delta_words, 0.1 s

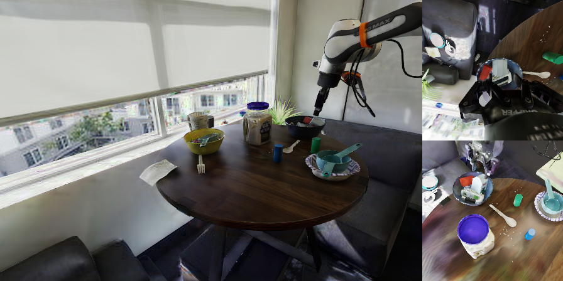R 445 259 898, -10 98 15, -56 7 -82, 63. Camera 374, -3 37 93, 100 7 0

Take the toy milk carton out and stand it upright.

R left 1 down 1 away 4 tipaway 0 open 1
